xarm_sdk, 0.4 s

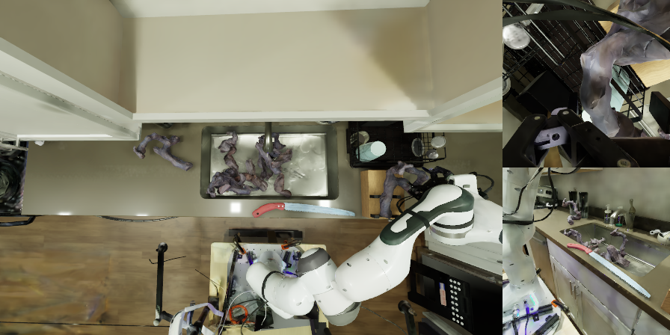R 500 -544 249, 46 8 -88, -73 59 -33, 71. Camera 420 54 1150, 9 6 -99, 5 -100 -6
arm.set_servo_cartesian([499.8, -544.4, 248.8, -159.5, 19.2, -122.0])
arm.set_gripper_position(686)

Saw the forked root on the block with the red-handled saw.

arm.set_servo_cartesian([481.5, -548.1, 282.5, -159.8, 19.3, -122.1])
arm.set_gripper_position(582)
